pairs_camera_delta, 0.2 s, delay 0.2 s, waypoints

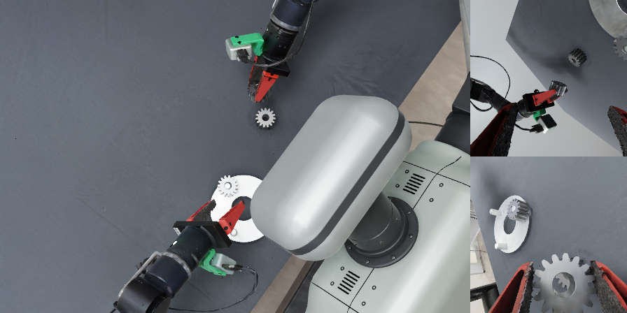R 45 -134 1143, -37 76 54, -22 -63 75, 42. L -20 86 1045, 53 -61 59, -71 7 70, 68. Camera 1205, 0 -18 -98

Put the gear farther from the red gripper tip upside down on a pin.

R: position x=-18 y=+95 z=-42 rotation rx=-22.6 ry=+26.4 rz=+20.4 grip=-42 | L: position x=+0 y=+0 z=+0 rotation rx=+0.0 ry=+0.0 rz=-0.1 grip=-1
